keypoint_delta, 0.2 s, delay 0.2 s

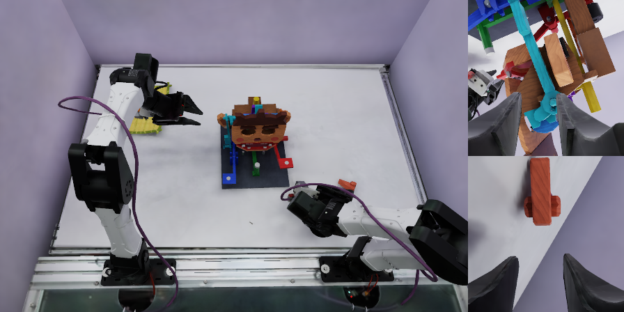R 346 903 366, 44 53 73, 15 -84 52, 34. L -102 759 551, 54 82 19, 15 -31 94, 29. Camera 954, 1 87 49, 100 -1 0

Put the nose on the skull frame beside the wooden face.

R500500500499504498501496502 L496499494490505508493505508
